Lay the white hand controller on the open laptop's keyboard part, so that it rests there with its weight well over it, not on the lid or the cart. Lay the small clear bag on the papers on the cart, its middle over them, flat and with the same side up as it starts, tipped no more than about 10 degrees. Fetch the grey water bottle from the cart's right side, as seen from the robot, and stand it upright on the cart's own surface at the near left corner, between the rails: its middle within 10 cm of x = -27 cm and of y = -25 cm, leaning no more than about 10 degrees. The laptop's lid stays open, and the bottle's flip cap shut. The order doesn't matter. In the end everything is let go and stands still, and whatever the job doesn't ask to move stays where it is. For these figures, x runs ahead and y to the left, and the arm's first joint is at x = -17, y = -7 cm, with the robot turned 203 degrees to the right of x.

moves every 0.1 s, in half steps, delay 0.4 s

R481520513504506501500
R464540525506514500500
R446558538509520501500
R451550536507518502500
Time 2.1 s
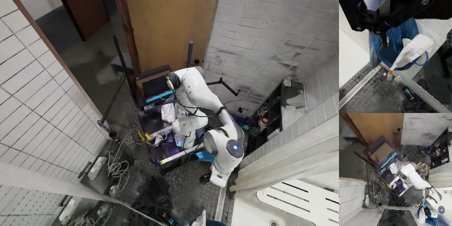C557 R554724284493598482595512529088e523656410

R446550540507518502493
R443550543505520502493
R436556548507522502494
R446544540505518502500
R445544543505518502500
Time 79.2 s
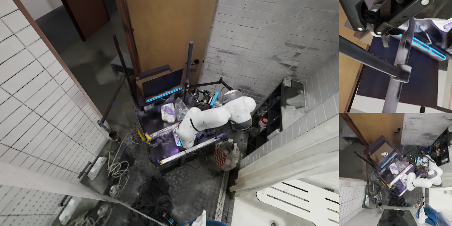C557 R557761469413492549549477584086e591673366

R543542513473516490500
R537542508473514490500
R538544506474512488500
R536540504474510488500
R536536504477510489500
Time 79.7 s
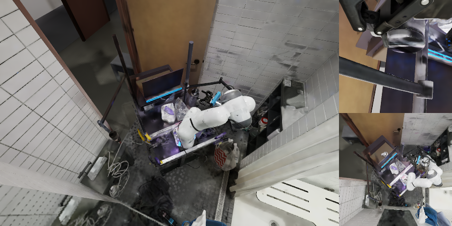C557 R564766475420498560560488579086e590672367

R535534503477510489500
R535534503479510488500
R536534500479510488500
R534528501481508488500
R532522501483506487500e471470525
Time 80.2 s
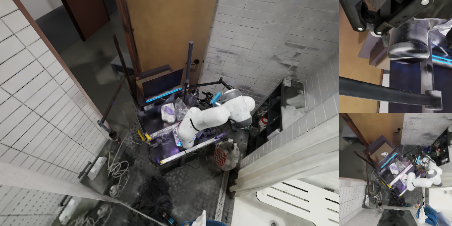C557 R565771476423503564564495577086e591672367

R530518500485504486500
R530516500485504488500
R530516500487504488500
R530514500487504488500
R527510499490504489500
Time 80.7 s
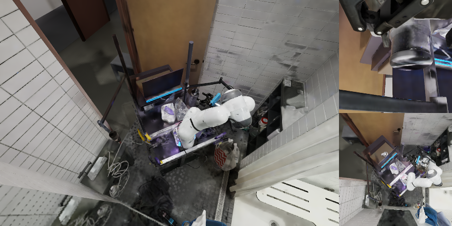C557 R566774476425505566566499575086e591672368

R521506499492502490500
R513504500494500494500
R507502502
hold
hold
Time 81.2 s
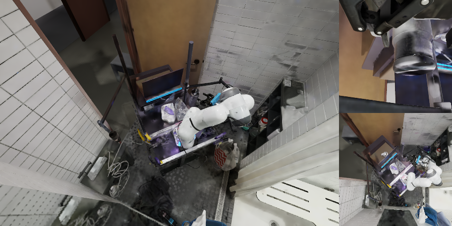C557 R569775476426510567567500574086e589670369

hold
hold
hold
R479498512501500502500
R455498522499500498500
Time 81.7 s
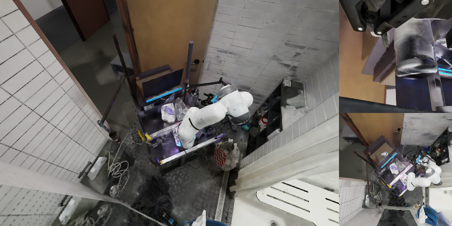C557 R570776476426515566567500575086e586668372

R440502534
R432506541496498495500
R449508529497498492500
R456508524499498492500
R462508520502498493500
R471506514502500495500
R473506514
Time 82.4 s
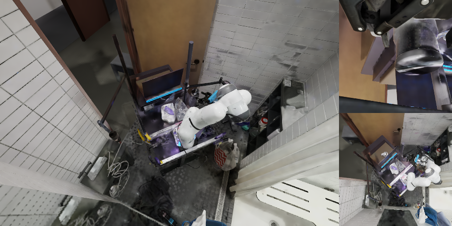C557 R564776481427516566567502574086e586667374

R473504514
R478504510
R480502509503498497500
R481502507505498496500
R485500505505498496500
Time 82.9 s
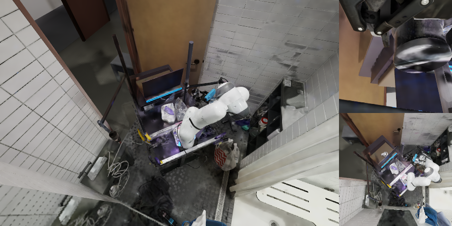C557 R559777485427518566567502574086e586667377

R487500505
R489498504
R491498503
R491498503505500496460
R491498503505500496460
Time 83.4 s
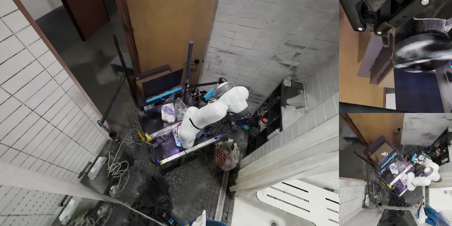C557 R557778486427519565567502574086e586667378

R492498501503500497460
R496498499502500499460
R497498499502500499460
R499498498502500499460
hold
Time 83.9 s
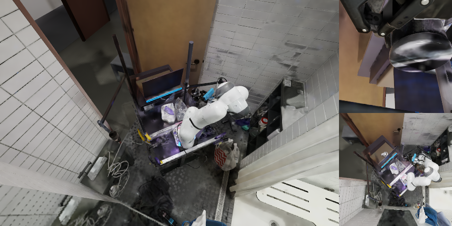C557 R556778487427519565567501575079e586667378

hold
hold
hold
R502486499
R502474499
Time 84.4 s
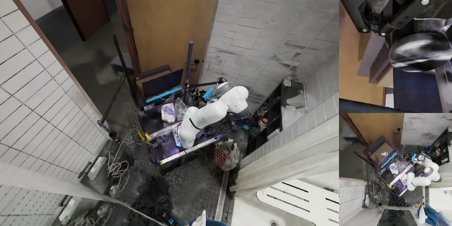C557 R555778487427519565566500575078e586667378

R502474499
R502478499
R501484497
R499486498
R499486498
R500486500
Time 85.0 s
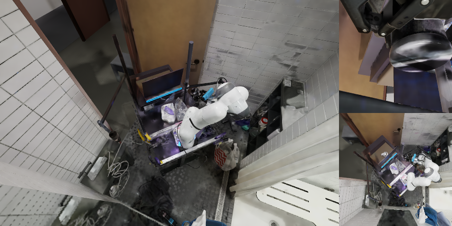C557 R555777487427519566567498574078e586667377

R501486497
R499486498
R499490498
R499494498
hold
hold
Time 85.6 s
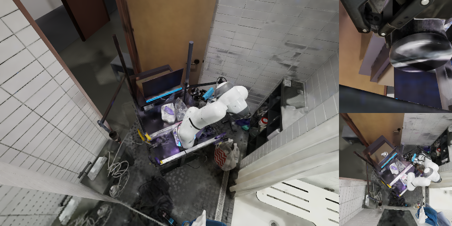C557 R556776487427519566567498574078e584666377

hold
hold
hold
R509496514503506501490
R518492526502510499490
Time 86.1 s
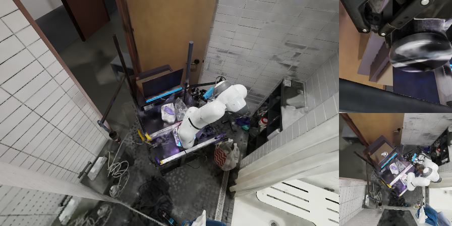C557 R555775486427519565566499575078e582664378

R530490542504516499490
R538492554505520496490
R560502555500528494490
R577510549497534492490
R584510517494536489490
R588508486492534488490
R569506473492524488490
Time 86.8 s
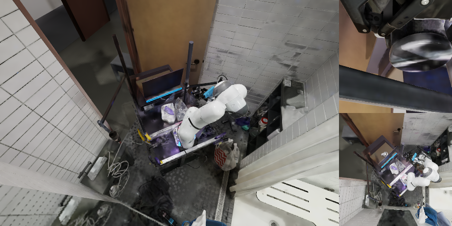C557 R559773491432518571573501569078e582664378

R559502451488522485490
R551494440486522484490
R531494451489516487490
R527502439487516488490
R525510434486516490490e311452643
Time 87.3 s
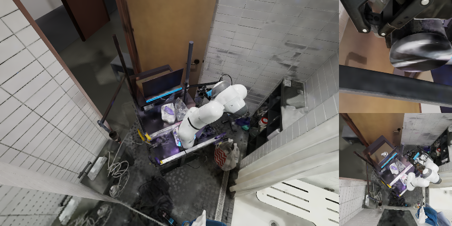C557 R574772493449521583585501552078e578662376

R527494427489518493490e289470666
R531482419491518493490
R515444429495512491490
R498410441502508493490
R464392458504498494490e285536570
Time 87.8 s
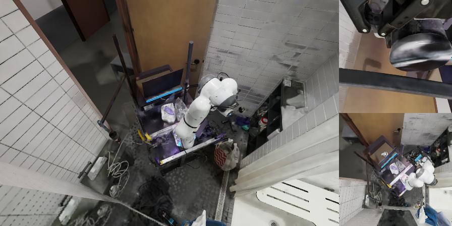C557 R581768484461522589592501540078e558653382

R438386469505490496490e295544538
R418402478503482497490
R409420481501476496490
R406436480499472496490
R428456483499478496490
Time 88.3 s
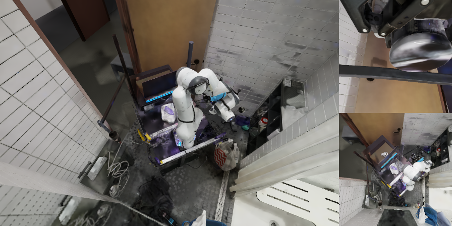C557 R582756472467520592594502534078e526653402

R428462481499476498490
R422464479499472498490
R413460476498468501490
R434468481497474499490
R431470480497474499490
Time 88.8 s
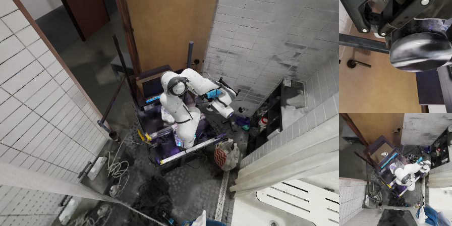C557 R567744470454518587589500546078e503660405

R424470476499470498490
R414470473500466500490e467504454
R408470469499462498490e470502451
R405472466501460497490
R414474467501462497490
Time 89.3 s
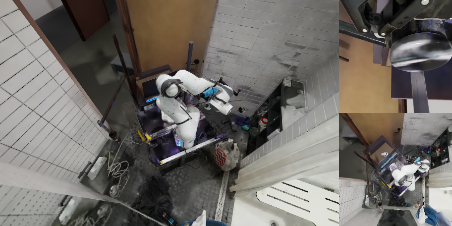C557 R553739467440519578579500561078e495664403

R417476464503462497490
R416476462503460497490
R425478463503462497490
R422478460505460496490
R421478456505456496490
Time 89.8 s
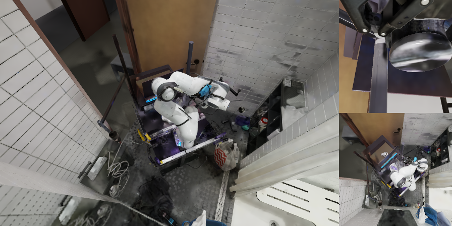C557 R536736462424519562564502577078e489666398

R430480459505460496490
R428482453503458497490
R427482449503454497490
R437484452503458497490
R433488447505456496490
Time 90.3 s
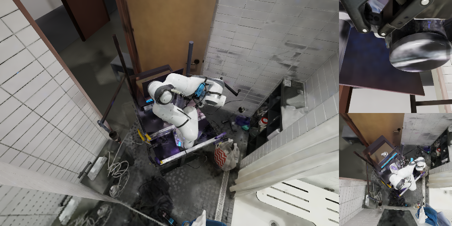C557 R520735455412518543545502590078e485668394

R431490442505454496490
R441492447505458496490
R439494441503456497490
R439496435503452497490
R447494440503456497490
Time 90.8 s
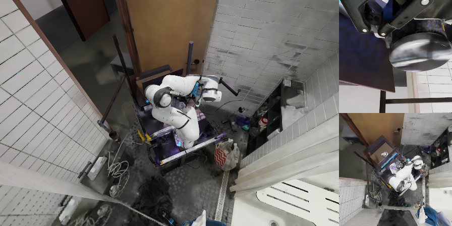C557 R507733446404518522523502597078e482669388

R448498436503454497490
R446498430506452498490
R454498436506456498490
R453502427506454498490
R453504421504452499490
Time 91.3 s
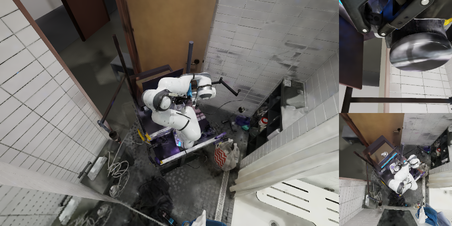C557 R496734436402518499499502600078e480670382

R460502429504456499490
R460508423504454499490e501504455
R462510418506450498490e503504454
R472508432504456499490
R477512428504452499490
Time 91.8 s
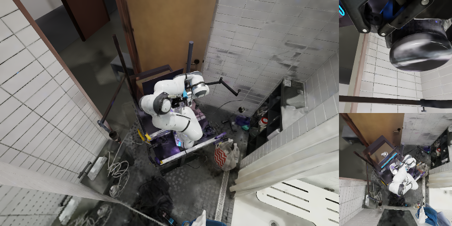C557 R486735425405518476475502597078e478672374

R480516424504446501490
R484520419503440501490
R487524415501436504490
R495526419501434504490
R503530425502434506490
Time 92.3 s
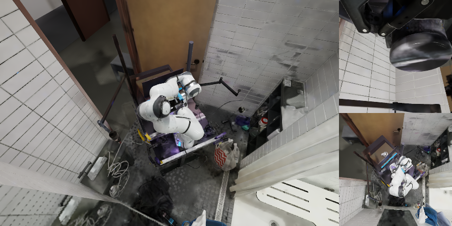C557 R478739412413519454453502588078e477674367

R511536430502434506490
R515538433501434508490
R518540432501432508490
R519540428501432508490
R517538422501432508490
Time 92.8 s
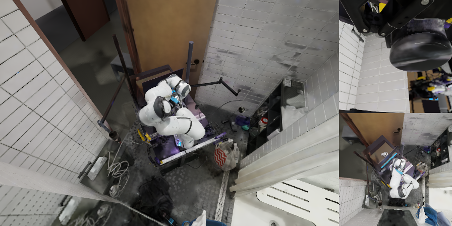C557 R475747397434520428427503568078e477674363

R517538417501434508490
R516524437501448508490
R517520435501450508490
R517516428503450508490
R517514433502454506490
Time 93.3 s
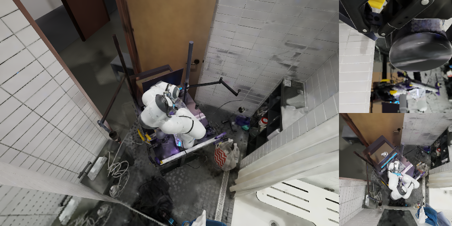C557 R476757383463519409408503539078e480672361

R515514423502454506490
R515514416503456508490
R511514411503458508490
R517524409503462508490
R523532415503468508490
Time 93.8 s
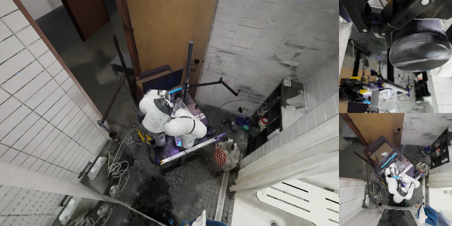C557 R478762370487517402401503514078e483672353

R525532432504476505490
R521538458504486505490
R516540479504494505490
R512542492504498505490
R510536499503500508490
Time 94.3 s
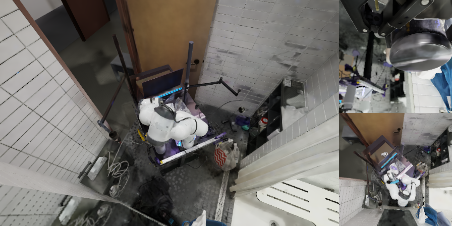C557 R479765354509517402400502492078e488673342

R507530502501500508490
R506524504501500508490
R504522505501500508490
R503522503503498508490
R503522503502498506490
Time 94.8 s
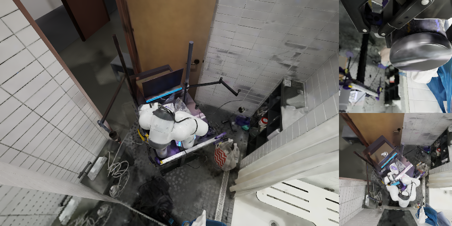C557 R482772349512518402401503489078e488675340

R503520503502496506490
R503514503502496506490
R502508506503496508490
R502504506503496508490
R501502504503494508490
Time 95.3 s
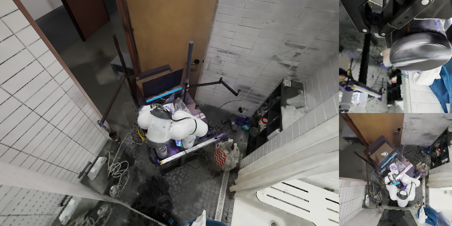C557 R482776349510518402400503491078e485676342

R501502504503494508490
R501502504503494508490
R501502504503496508490
R501502504502496506490
R501502504501496504490
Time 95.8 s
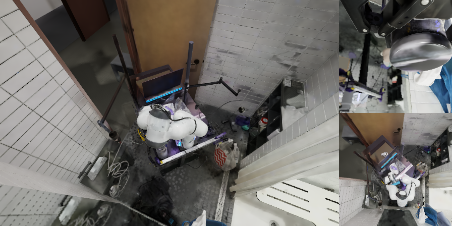C557 R482777349509517402400503491078e484677342

hold
hold
hold
hold
hold
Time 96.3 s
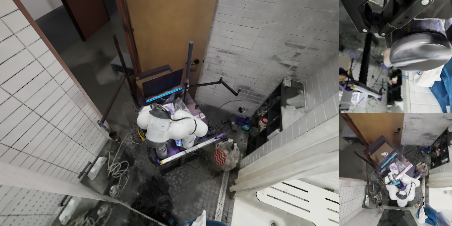C557 R482777349510518402400501490078e484677342

hold
hold
hold
hold
hold
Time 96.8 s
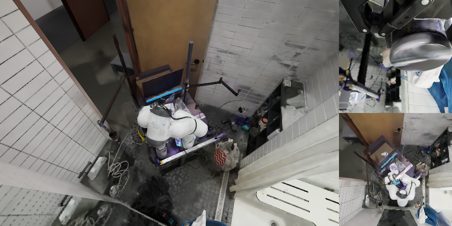C557 R482778349511519402401500489078e485675344

R500500500502500499514
R500500500502500499510
R500500500502500499510
R502500499502500499505
hold
hold
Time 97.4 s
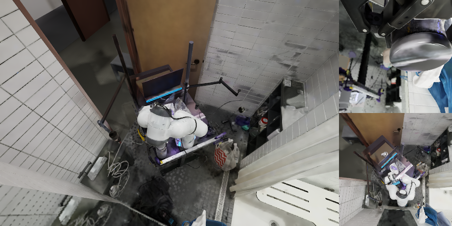C557 R482778350511519402401500489080e485675344

hold
R503500497
R505500496
R505500496
R504502499
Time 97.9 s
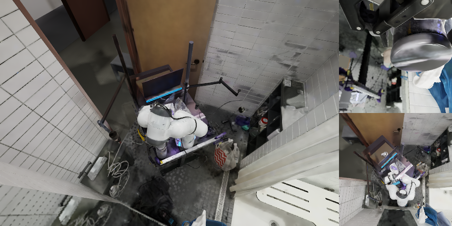C557 R482777350510519402401499489088e485675344

R500498513499502496500
R495496529499506496500
R492496549499506496500
R487496564497506499500
R483496561
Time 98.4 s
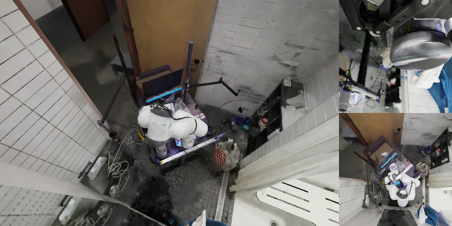C557 R482777350511519402401500489088e485675343

R485498554
R487498543
R491500535494498502500
R494500530494496502500
R494500525494496502500
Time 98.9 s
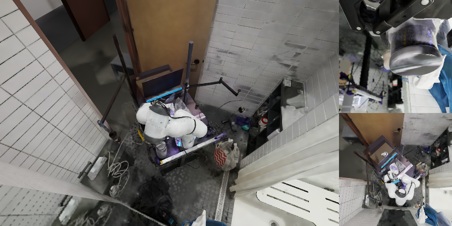C557 R482777357508520402400503492088e482676348

R494500525494498502500
R493498524492498503500
R495498523492498503500
R494498519492498503500
R496498514492498503500
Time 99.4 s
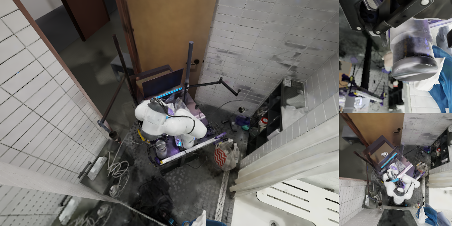C557 R481777363509521403400503492088e478677353

R496496508493498505500
R498496505493498505500
R497496503492498503500
R497496503492500503500
R497498503494500502500
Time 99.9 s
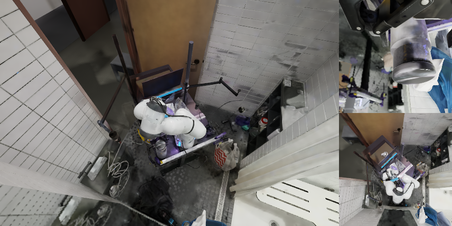C557 R481778366509521403400504492088e476678355

R498500505
hold
hold
hold
hold
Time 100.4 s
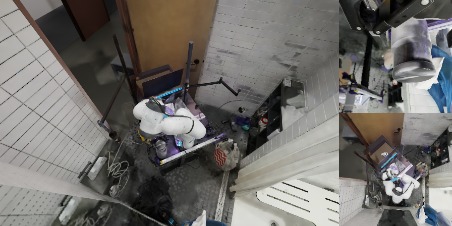C557 R481777366509518402400502491088e475679355

hold
hold
hold
hold
hold
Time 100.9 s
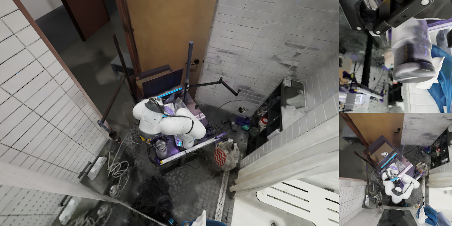C557 R480777367509518402400502491088e474680356

hold
hold
hold
hold
hold
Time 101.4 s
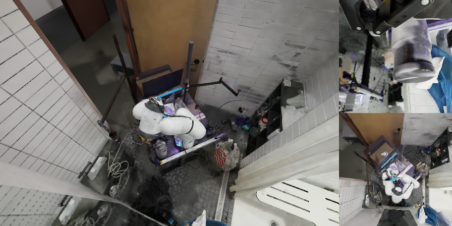C557 R480777367509518402400502491088e474680356

hold
hold
hold
hold
hold
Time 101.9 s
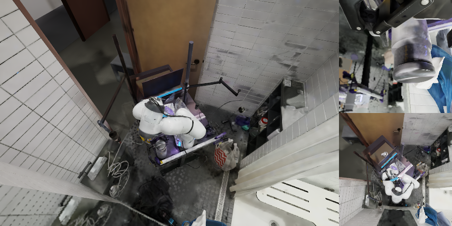C557 R480777367509518402400502491088e474680356

done
